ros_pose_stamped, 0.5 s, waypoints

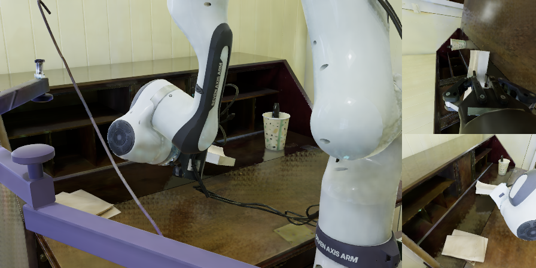R 521 -36 72, 46 -80 -39, -16 35 -92, 27. Camera -390 557 468, 79 -53 -30, -55 -83 0
pose: {position: {x: 0.5210, y: -0.0363, z: 0.0724}, orientation: {x: -0.200, y: 0.808, z: -0.532, w: 0.153}}
gripper: {position: 0.0271}

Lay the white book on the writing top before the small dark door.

pose: {position: {x: 0.5165, y: -0.0439, z: 0.0827}, orientation: {x: -0.198, y: 0.805, z: -0.542, w: 0.134}}
gripper: {position: 0.0000}
